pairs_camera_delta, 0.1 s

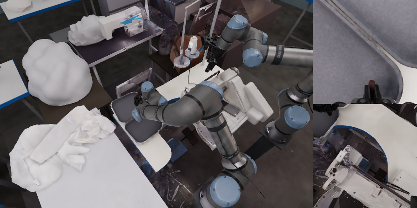R 306 -225 1083, -24 51 83, 30 -77 56, 87. L -54 72 1360, 1 58 81, 21 -80 57, 8. Camera 1201, -1 -58 -81

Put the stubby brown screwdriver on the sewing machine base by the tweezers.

R: position x=+0 y=+0 z=+0 rotation rx=+0.0 ry=+0.0 rz=+0.0 grip=+1 | L: position x=-3 y=-13 z=-23 rotation rx=+0.3 ry=-0.2 rz=+0.1 grip=-7
